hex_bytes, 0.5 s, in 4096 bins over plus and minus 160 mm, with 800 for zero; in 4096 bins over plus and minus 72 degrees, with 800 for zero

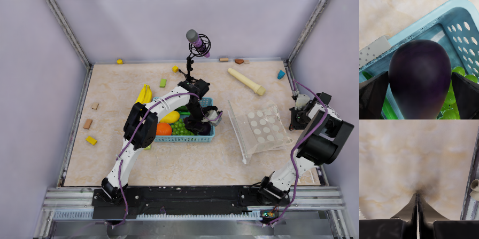R 506 947 475, -2 91 41, 100 2 1, 0. L 75 918 471, 47 82 -32, -53 -2 -85, 87. Camera 964, -3 87 48, 100 3 0

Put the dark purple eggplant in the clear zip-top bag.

8118117FA801806801FFF7FD8048068048028059AD
